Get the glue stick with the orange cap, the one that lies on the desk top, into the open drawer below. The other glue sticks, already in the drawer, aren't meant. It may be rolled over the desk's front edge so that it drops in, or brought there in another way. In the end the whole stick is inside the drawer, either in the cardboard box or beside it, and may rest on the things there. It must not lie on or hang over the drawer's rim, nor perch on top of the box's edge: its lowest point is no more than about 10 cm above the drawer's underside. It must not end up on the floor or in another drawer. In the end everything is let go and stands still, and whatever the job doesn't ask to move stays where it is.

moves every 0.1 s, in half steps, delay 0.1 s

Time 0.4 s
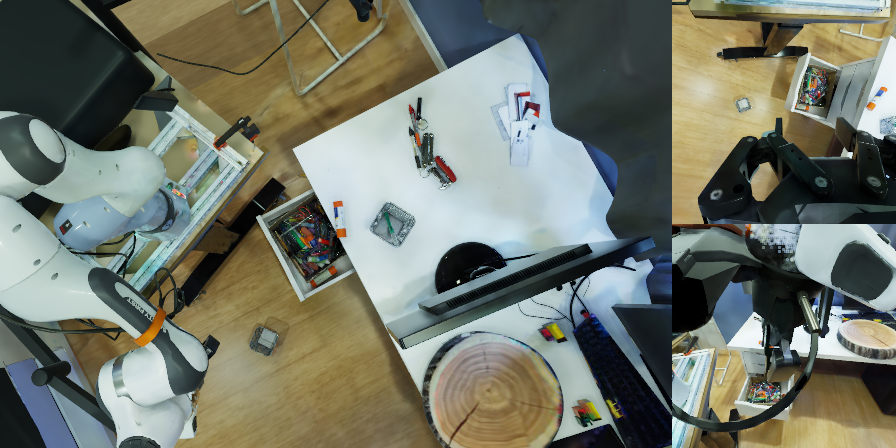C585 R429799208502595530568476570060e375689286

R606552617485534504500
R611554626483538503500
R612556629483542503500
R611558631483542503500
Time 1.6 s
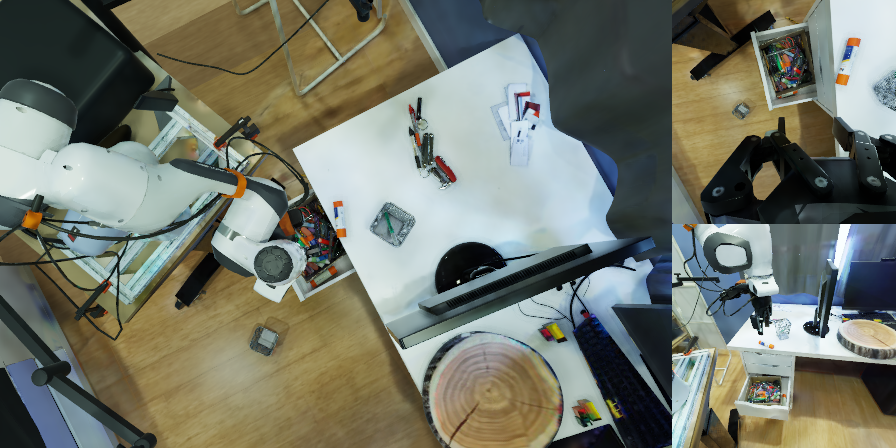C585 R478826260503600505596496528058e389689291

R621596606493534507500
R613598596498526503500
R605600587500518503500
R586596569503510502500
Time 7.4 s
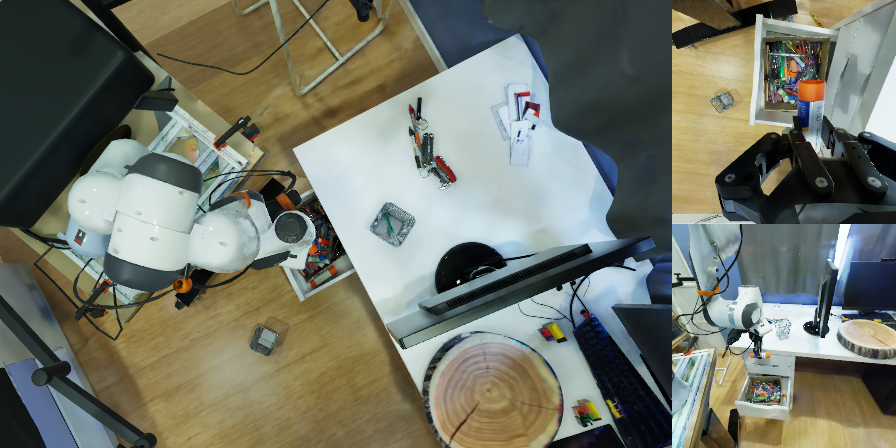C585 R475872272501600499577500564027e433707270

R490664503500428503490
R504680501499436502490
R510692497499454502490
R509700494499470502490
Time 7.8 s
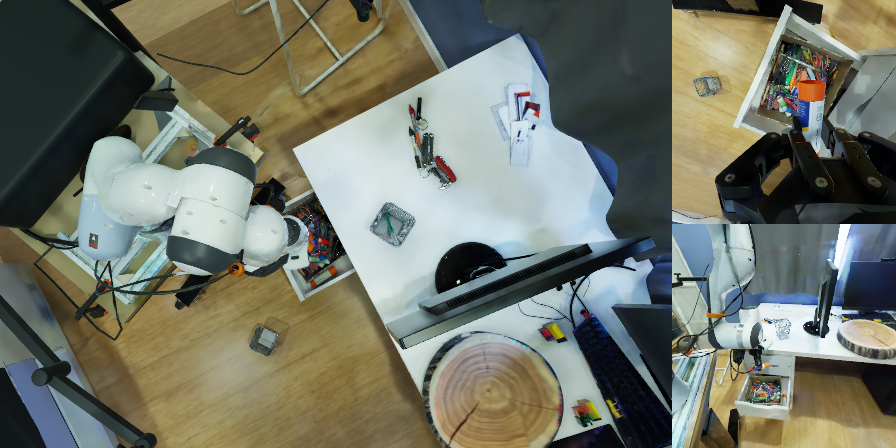C585 R472892272500600501553500585027e451725276

R510704490500484500490
R510702490500490497490
R511694491500492497490
R512686497501494496490
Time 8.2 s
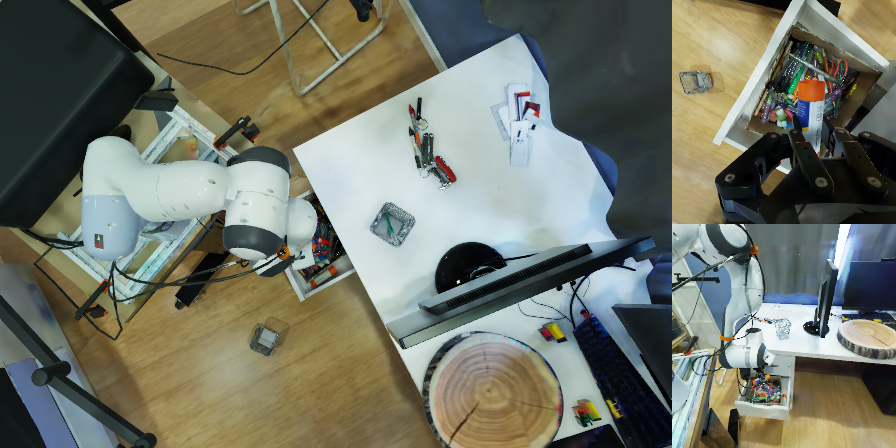C585 R471918271498600500546501589027e464753282

R514668500
R516652502
R516628502
R516608502
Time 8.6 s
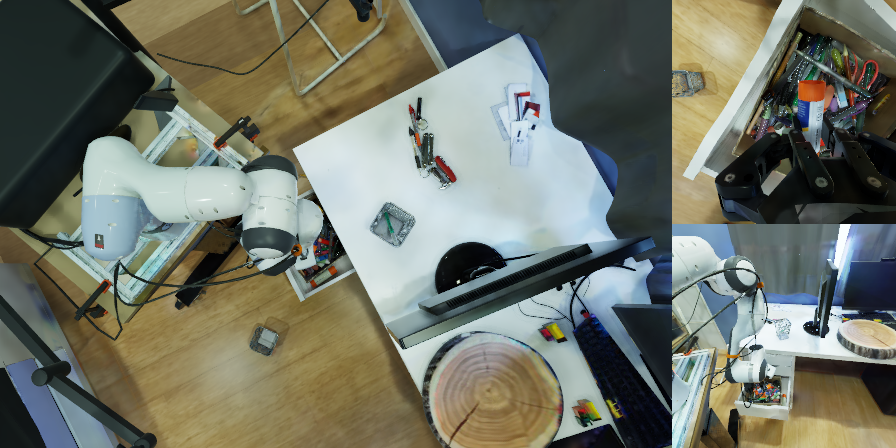C585 R471942271498600499545502589027e466776283

R514584500
R513566499
R511542498
R511524498
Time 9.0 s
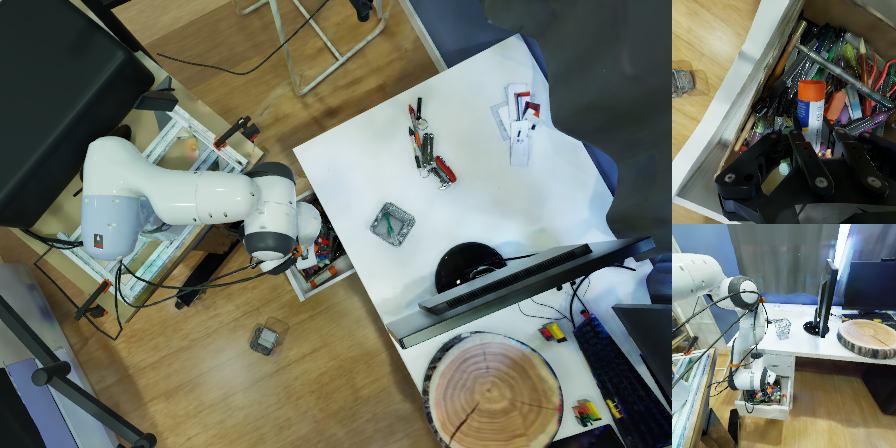C585 R471953272500600500544501590027e464788282

R508512499
R507506500
R504502501
hold
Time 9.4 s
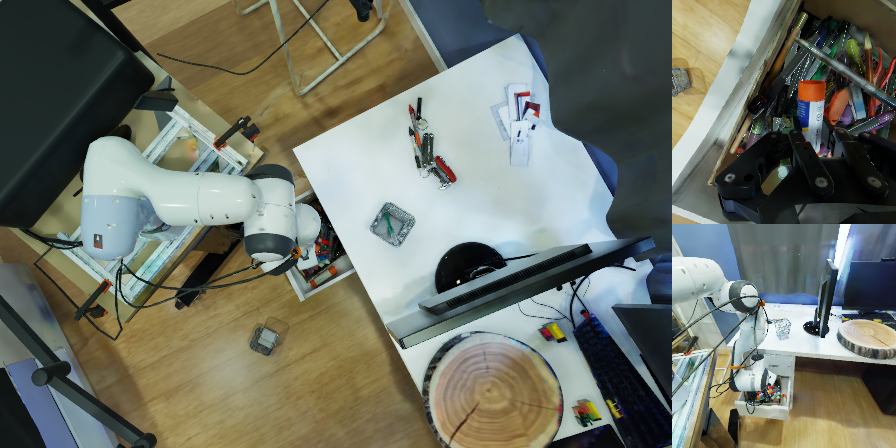C585 R473955271501600500544500590027e464790281

hold
hold
hold
hold
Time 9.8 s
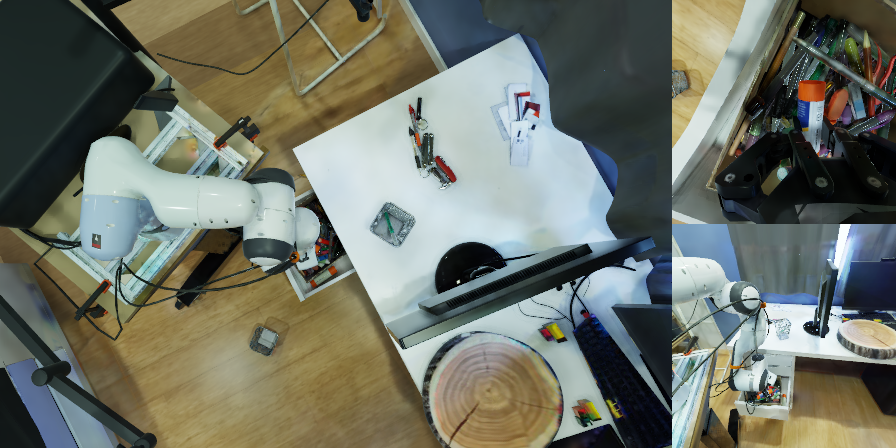C585 R473956272501600501545499589027e463790279

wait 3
R500496500
R501496498
hold
hold
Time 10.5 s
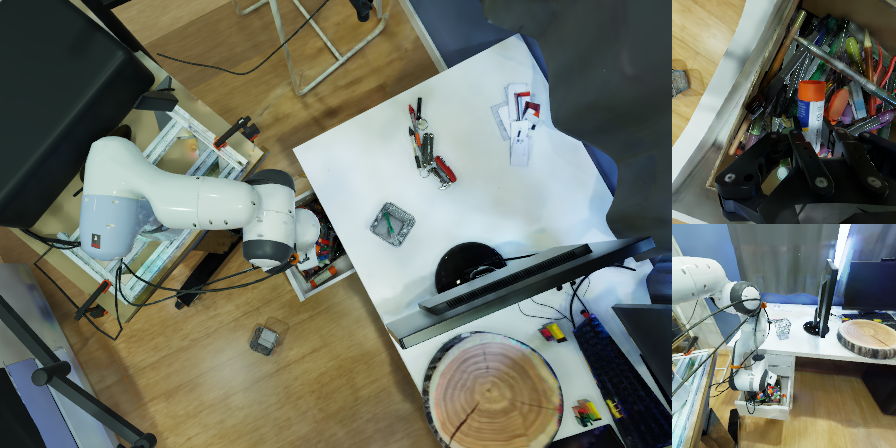C585 R473956271500600501545499590027e463790279

hold
R496498499
R494498501
R494498501
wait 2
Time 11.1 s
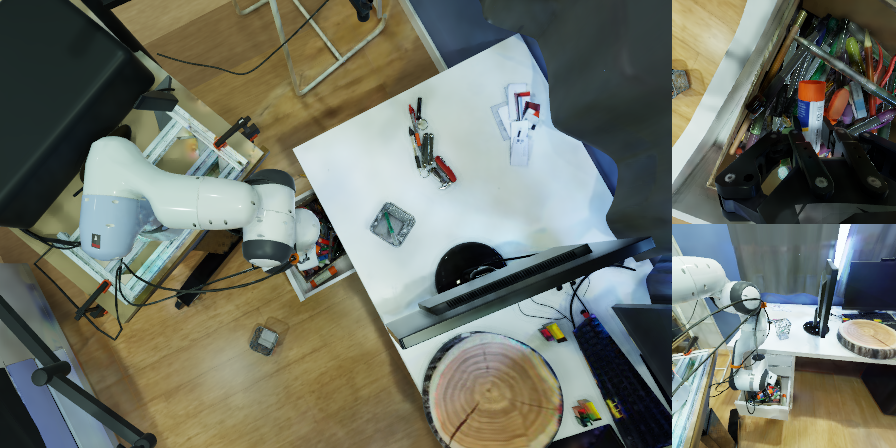C585 R473956271500600501545499590027e464790279

hold
hold
hold
R501498498500500500523
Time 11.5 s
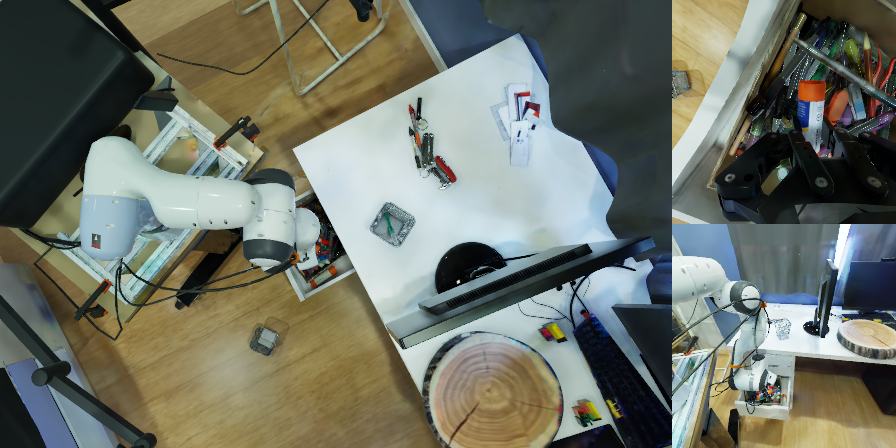C585 R472956272500600501544500590027e464790279

R502498497500500500523
R502488497500500500523
R500476497500500500514
R500438497500500500505
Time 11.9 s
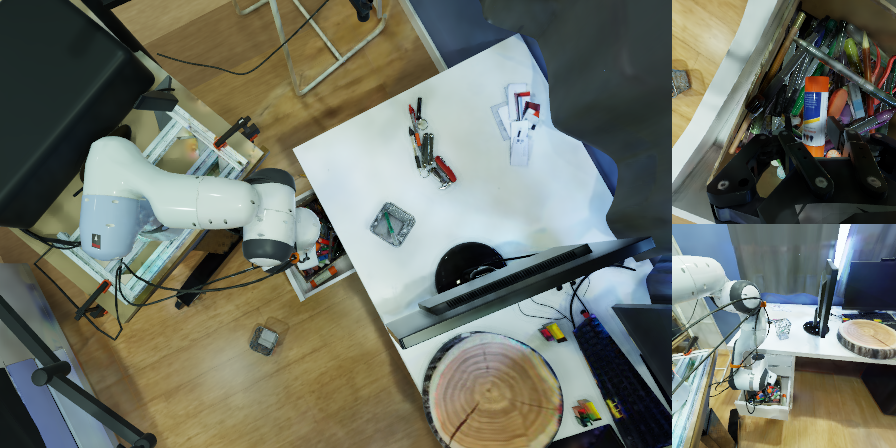C585 R473955272500600500544500590047e464788279

R498402499
R499360502500500500538
R498326503500500500537
R495320507500500500534
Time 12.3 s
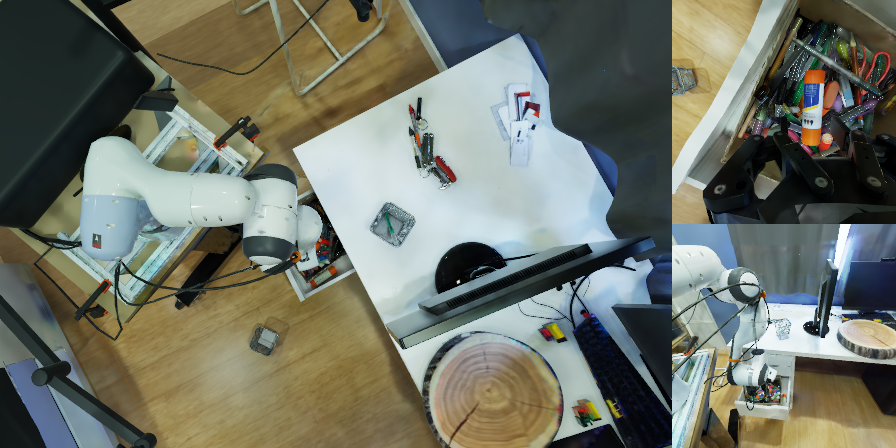C585 R473944271500600500545500589058e465778280

R491324506502498501524
R488372506502498501515e484368488
R486422502502498501505
R487464501
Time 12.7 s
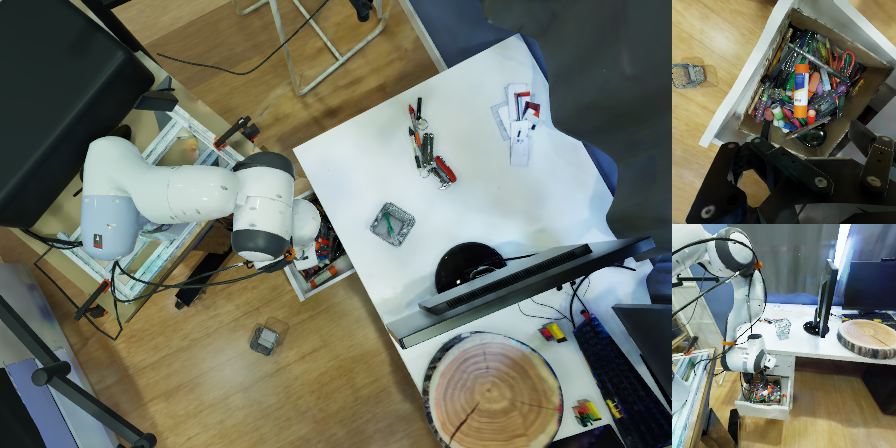C585 R474922271501600500545500589087e465757281

R493490500
hold
R506504499
R508504499
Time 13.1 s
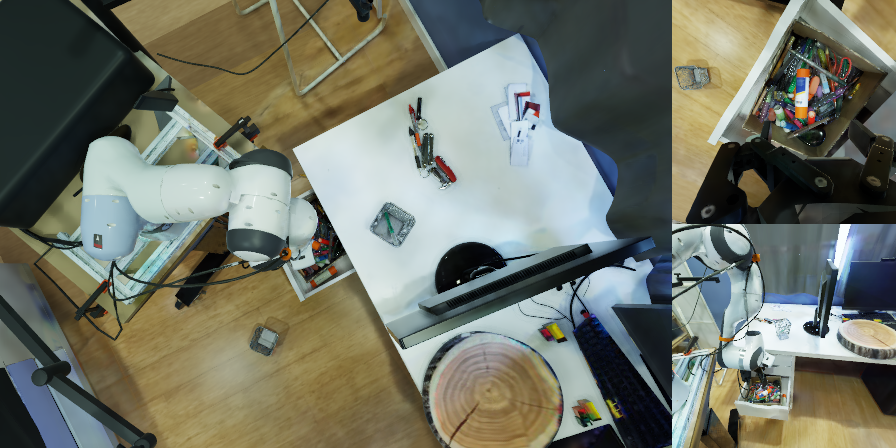C585 R472919272500600500544500590087e464753281

R507504497
R508504496
R508502496
R507502497
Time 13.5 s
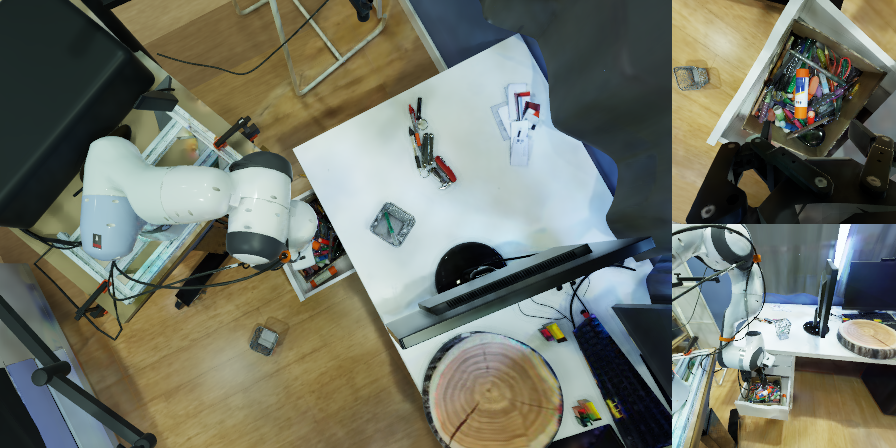C585 R472919271500600500545500589087e464753280

hold
hold
hold
hold
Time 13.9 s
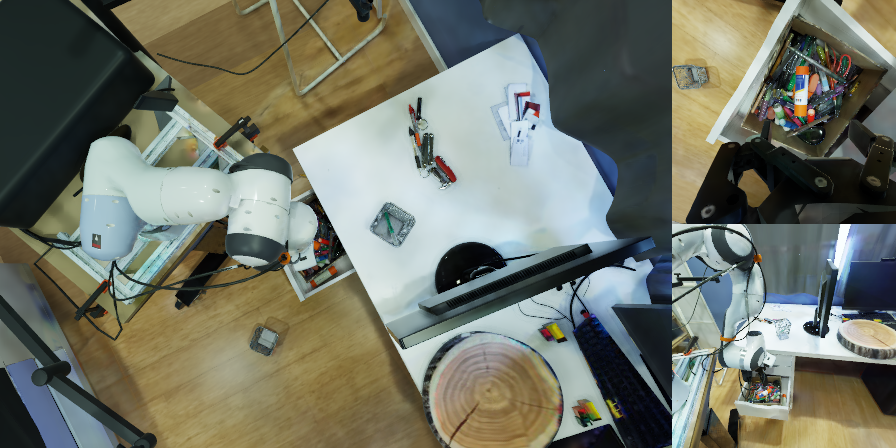C585 R473919271500600500545500589087e464753279

hold
hold
hold
hold
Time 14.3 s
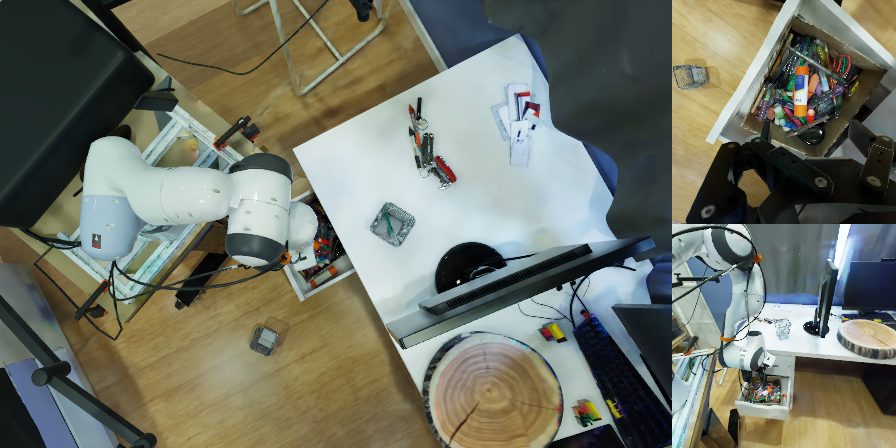C585 R473919271500600500545500589087e464753279

hold
hold
hold
hold
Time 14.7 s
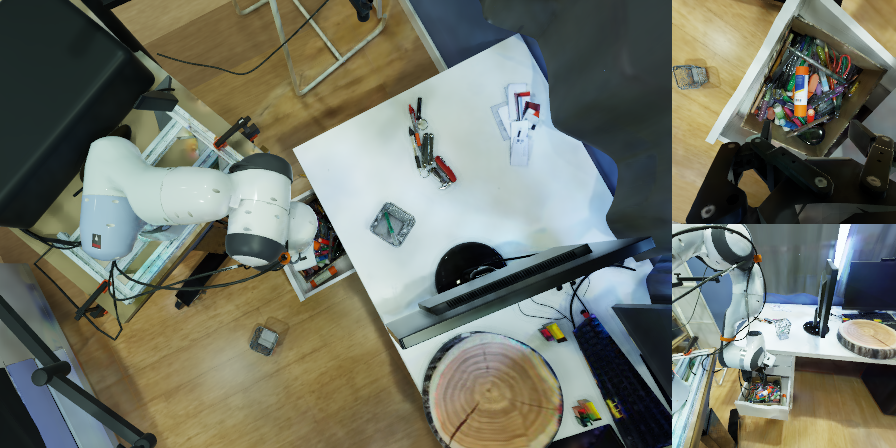C585 R473919271500600500545500589087e464753279

hold
hold
hold
hold
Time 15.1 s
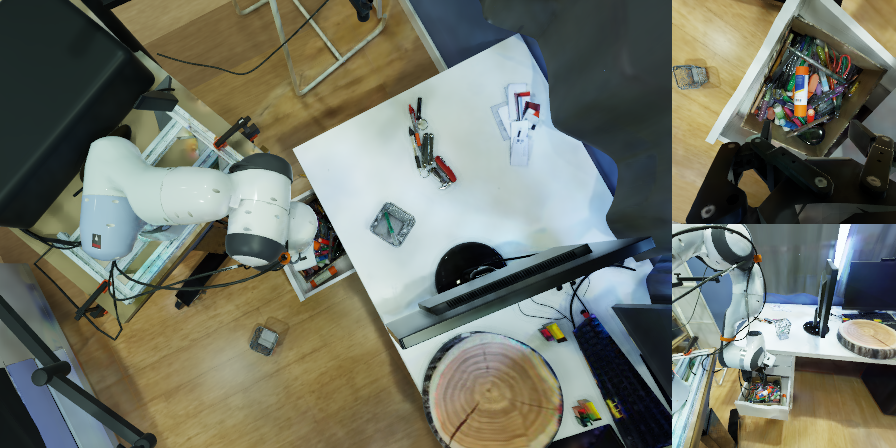C585 R473919271500600500545500589087e464753279

done
